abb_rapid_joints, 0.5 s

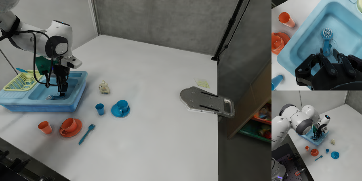R joints 2 50 15 -100 2 134 42, 547 207 69, -30 17 -94, 50 86 0, 39. Camera 218 -364 564, 68 29 -67, 39 -92 1
MoveAbsJ [1.8,50.4,15.0,-99.9,2.1,133.8,42.5], vmax, fine, tool0;
g_MoveTo 39.1;

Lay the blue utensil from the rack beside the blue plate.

MoveAbsJ [0.4,38.0,18.1,-105.1,1.2,128.6,36.4], vmax, fine, tool0;
g_MoveTo 39.4;
